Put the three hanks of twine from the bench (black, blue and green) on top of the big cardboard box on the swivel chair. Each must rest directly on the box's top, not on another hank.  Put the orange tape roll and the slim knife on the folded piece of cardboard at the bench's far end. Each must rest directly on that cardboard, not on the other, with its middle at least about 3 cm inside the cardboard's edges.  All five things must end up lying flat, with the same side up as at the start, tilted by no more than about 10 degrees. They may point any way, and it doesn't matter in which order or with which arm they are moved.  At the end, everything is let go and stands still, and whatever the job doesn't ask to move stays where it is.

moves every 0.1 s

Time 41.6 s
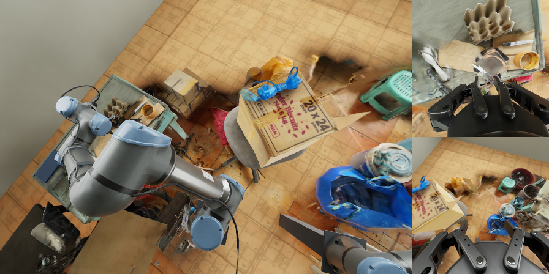C575 R655632267513588546597498476087 L353727316500600500573500568042

L449532424500476500500
L453532419500476500500
L443540392500468499500
L459534406500474499500
L471528422500478499500
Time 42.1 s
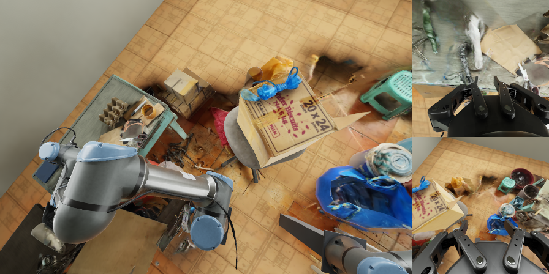C575 R655632267513588546597498476087 L332741278500600500542500591042

L482522442500484500500
L491514465500490500500
L497508485500496500500
L500503496
L501503499
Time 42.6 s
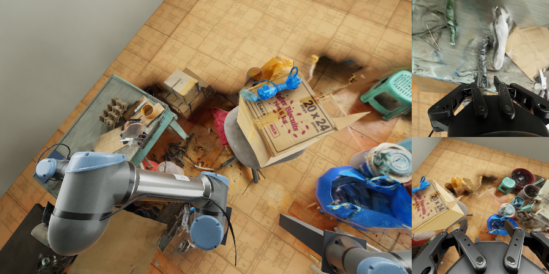C575 R655632267513588546597498476087 L328745266500600500531500595042

L501502499
L501502499
L501502499
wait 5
L500506500
L500512500500499500500
L500517500
L500516500
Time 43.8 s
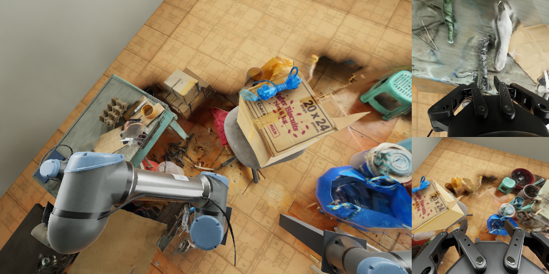C575 R655632267513588546597498476087 L328750266500600500530500595042

L500512500500499500500
L500512500
L500513500500498500500
L500516501
L500516501
